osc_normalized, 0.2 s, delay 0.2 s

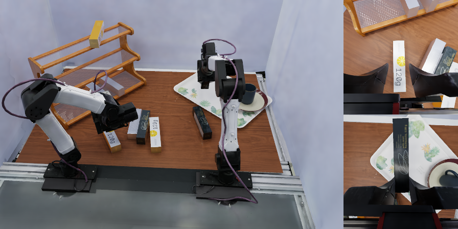R 515 -228 117, 70 6 -71, 9 -100 -1, 36. L 205 196 83, 71 40 -58, 48 -87 0, 62. Camera -719 -123 1005, 74 3 -67, 5 -100 1

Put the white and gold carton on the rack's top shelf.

[0.012, -0.007, -0.109, -0.004, -0.022, -0.006, 1.00, -0.003, 0.002, -0.101, 0.012, 0.002, 0.018, -0.44]
